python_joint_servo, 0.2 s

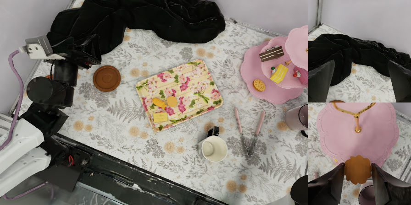R joints -17 127 139 -63 -33 -33, 527 -372 258, 67 39 -63, 49 -87 -1, 43. L joints -14 56 24 38 -27 -21, 351 299 258, 96 26 10, 20 -90 39, 86. Camera 153 2 765, 19 8 -98, 36 -93 0
right.servo_j([-0.289, 2.211, 2.425, -1.091, -0.580, -0.572])
right.gripper.move(0.043)
left.servo_j([-0.238, 0.983, 0.421, 0.659, -0.478, -0.369])
left.gripper.move(0.086)

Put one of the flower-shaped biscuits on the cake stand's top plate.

right.servo_j([-0.272, 2.232, 2.400, -1.005, -0.601, -0.550])
right.gripper.move(0.037)
